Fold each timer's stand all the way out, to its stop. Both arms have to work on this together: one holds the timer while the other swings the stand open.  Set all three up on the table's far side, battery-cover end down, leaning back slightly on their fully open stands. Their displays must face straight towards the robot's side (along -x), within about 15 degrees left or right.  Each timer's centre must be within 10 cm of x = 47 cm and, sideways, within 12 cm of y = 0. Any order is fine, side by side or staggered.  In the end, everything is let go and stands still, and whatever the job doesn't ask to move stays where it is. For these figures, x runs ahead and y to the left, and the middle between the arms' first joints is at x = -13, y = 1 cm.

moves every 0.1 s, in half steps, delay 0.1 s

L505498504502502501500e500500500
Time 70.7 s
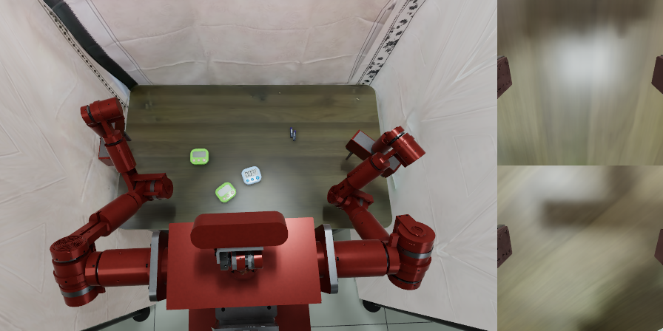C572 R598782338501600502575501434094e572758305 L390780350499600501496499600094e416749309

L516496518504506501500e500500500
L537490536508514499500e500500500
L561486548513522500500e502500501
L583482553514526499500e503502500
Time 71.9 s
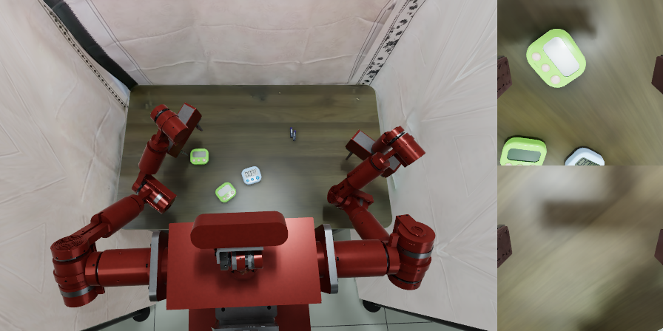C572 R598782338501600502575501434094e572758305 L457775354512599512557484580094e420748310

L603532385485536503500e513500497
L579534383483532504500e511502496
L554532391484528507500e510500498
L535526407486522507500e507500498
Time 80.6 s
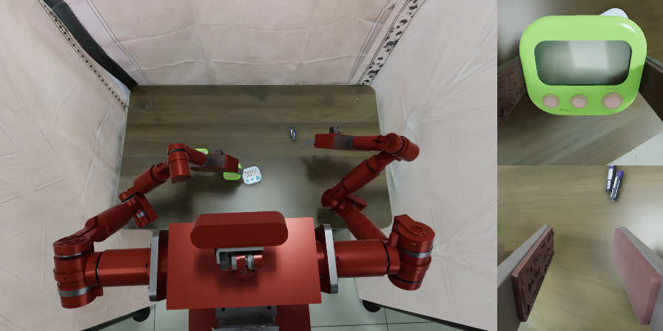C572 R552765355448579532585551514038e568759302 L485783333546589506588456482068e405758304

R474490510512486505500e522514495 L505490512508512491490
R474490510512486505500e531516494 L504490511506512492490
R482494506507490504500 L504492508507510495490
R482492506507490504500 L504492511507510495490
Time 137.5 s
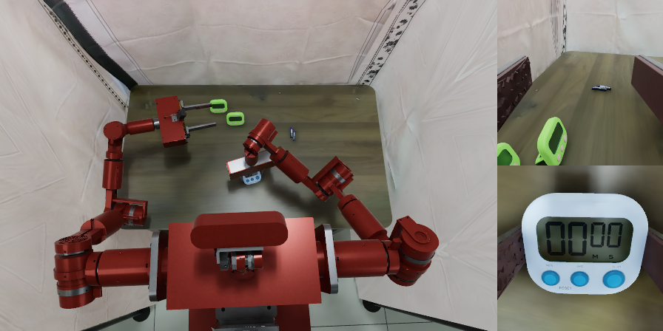C572 R501799335498600501595501532069e559750310 L470752375597510523523500403048e392764293

R498478512505496507490 L505498497500502500490
R495478512510490513490 L508496496500504497495
R494476513515484520490 L511494493500506497500
R498484509510488516490 L508494494
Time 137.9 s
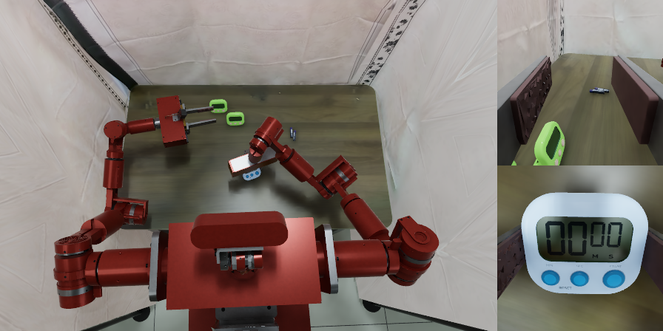C572 R500794338488599508591508540069e563751311 L471752374597509521521500402039e392764294

R498484512510488516490 L508494494500504500500
R496478515515486520490 L511492493
R497482513512488517490 L511492493501504498500
R497484513510488516490 L509494492
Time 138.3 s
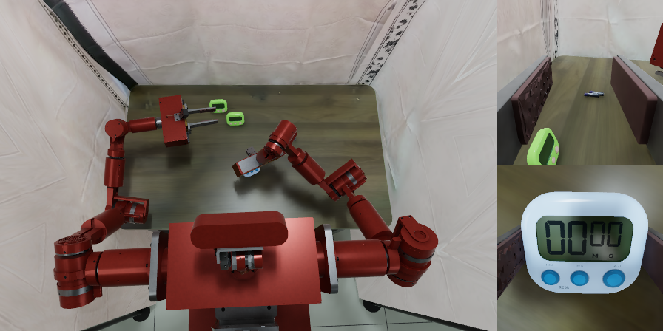C572 R499790340475596514586515549069e570755310 L473750373598508518518500402038e393763295

R496480515513486519490 L512492492500506497500
R497482513512488517490 L511492493
R496482515510488516490 L509492492500504500500
R496478517513486519490 L510494490500504500500
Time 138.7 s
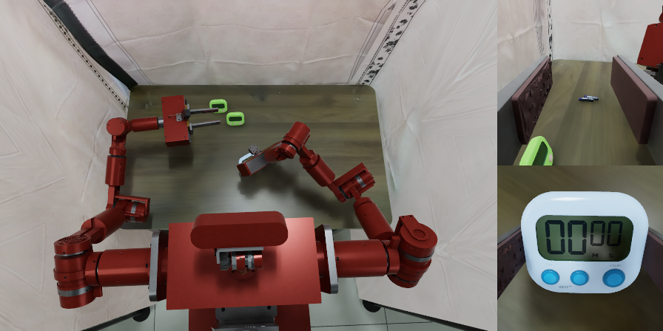C572 R498786343461590519578521559069e577758309 L475749371599507515515500401038e394763296

R497480516513488516490 L511494493500504497500
R497482516512488517490 L509494495500504497500
R494478516513486519490 L509494495500504500500
R497482516512488517490 L509494495500504500500
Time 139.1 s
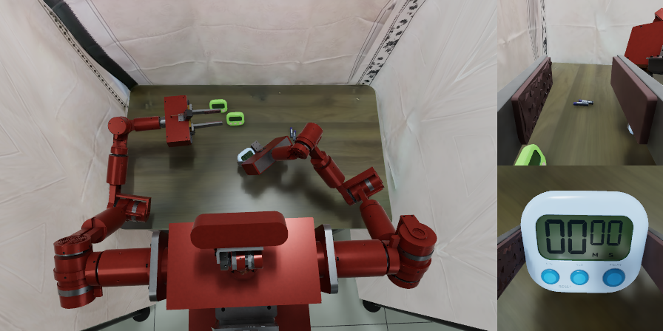C572 R497781347447582523568525569069e584760307 L477747370599506512512500401038e395762297

R496480515512488517490 L509494495501504498500
R496478517512486517490 L509496495
R496480517512488517490 L508496496498504499500
R496480517512488517490 L508496496
